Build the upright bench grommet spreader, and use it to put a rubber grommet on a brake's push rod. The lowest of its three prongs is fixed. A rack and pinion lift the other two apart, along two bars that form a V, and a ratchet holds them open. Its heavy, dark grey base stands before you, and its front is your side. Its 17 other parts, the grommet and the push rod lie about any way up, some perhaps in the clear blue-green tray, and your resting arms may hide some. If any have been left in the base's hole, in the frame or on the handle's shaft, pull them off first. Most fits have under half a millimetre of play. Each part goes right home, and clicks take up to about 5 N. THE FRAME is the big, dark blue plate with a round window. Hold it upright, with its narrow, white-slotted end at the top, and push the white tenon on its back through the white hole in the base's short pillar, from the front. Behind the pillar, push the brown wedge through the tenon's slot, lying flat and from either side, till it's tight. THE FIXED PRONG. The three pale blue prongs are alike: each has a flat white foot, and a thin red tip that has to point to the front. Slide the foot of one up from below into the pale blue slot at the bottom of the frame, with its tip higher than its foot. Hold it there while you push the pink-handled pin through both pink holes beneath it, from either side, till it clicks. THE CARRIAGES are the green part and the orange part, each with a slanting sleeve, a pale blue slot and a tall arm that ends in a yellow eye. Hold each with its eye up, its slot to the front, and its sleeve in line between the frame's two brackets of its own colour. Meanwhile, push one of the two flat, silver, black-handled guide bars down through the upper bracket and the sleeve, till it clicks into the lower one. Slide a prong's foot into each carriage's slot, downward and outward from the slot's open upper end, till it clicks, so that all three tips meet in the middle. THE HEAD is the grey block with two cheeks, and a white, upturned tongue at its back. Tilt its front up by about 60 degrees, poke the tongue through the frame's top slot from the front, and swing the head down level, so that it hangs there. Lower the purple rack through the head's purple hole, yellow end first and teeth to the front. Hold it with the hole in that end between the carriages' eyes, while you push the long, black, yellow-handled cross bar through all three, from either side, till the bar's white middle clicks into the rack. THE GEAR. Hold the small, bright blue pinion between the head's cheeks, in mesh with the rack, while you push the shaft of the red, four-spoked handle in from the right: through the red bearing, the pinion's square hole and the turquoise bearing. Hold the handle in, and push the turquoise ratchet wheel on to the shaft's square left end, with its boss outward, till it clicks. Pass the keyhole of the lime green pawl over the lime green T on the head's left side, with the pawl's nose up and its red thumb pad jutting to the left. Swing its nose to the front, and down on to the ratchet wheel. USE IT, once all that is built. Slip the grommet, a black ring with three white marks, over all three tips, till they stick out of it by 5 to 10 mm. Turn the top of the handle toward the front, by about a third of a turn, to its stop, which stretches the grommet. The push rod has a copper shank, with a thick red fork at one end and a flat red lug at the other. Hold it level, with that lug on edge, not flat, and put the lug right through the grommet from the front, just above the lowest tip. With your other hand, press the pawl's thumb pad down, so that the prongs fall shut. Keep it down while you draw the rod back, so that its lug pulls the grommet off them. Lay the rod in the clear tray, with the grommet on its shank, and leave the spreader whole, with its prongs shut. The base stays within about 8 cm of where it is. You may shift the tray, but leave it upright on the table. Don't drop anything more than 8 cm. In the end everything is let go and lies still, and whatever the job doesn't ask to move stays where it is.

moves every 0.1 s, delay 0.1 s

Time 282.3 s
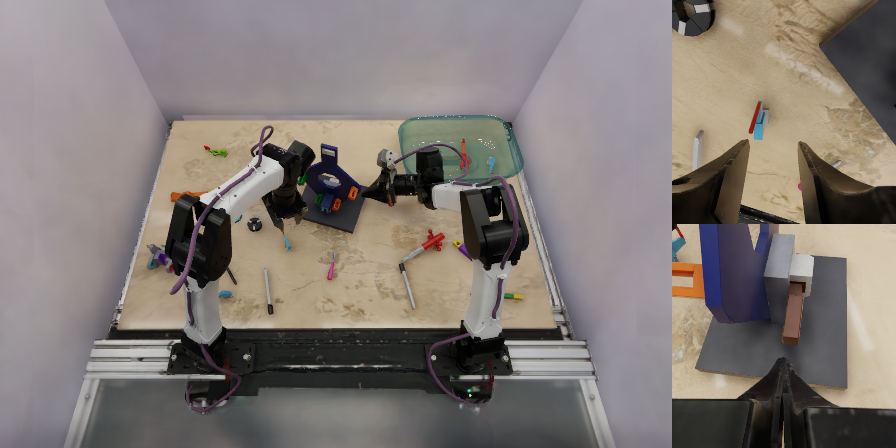C561 R519722397405526517519503598000 L469721371486598511587507549040

L496475483473501480500
L498484481474501479500
L500492480475500478500
L505500479481501482500
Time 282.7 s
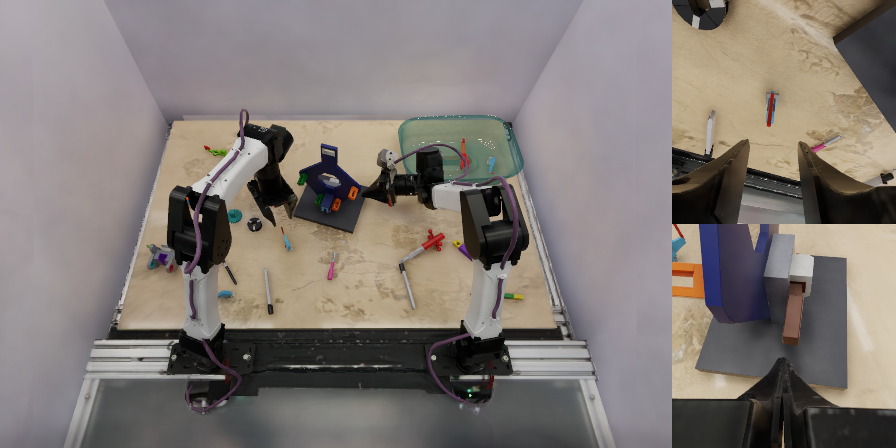C561 R519722397405526517519503598000 L464718372499600491586505551040

L510501481487502486500
L513499485492503489500
L513500485494503491500
L513502488495503492500
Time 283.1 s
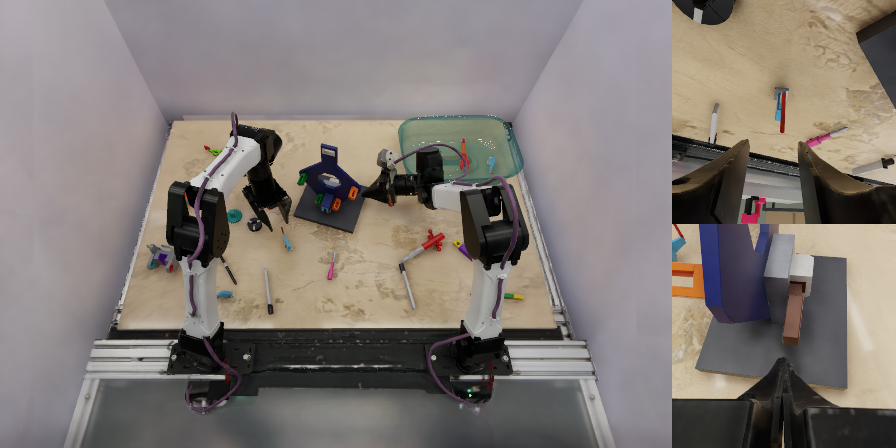C561 R519722397405526517519503598000 L463720370506598481585505552040

L512503489496502492500
L512503491497502492500
L512501491497502492500
L512497492497503493500
